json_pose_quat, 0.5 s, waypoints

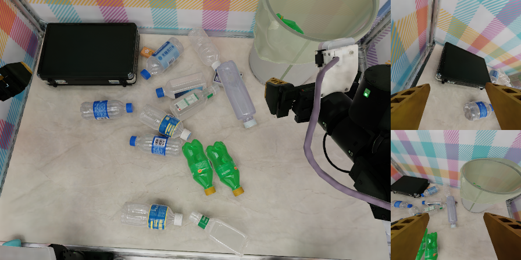R 399 -188 339, 83 25 -49, 29 -96 0, 93. L 468 478 178, 86 -15 -49, 11 -88 46, 92. Camera 157 -6 753, 30 1 -95, 5 -100 0
{"right": {"position": [0.399, -0.188, 0.339], "rotation": [0.073, -0.855, -0.126, -0.497], "gripper": 0.093}, "left": {"position": [0.468, 0.478, 0.178], "rotation": [0.179, 0.846, 0.165, 0.474], "gripper": 0.092}}

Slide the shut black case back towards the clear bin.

{"right": {"rotation": [0.073, -0.855, -0.126, -0.498]}, "left": {"position": [0.469, 0.483, 0.176], "rotation": [0.169, 0.846, 0.174, 0.474], "gripper": 0.093}}
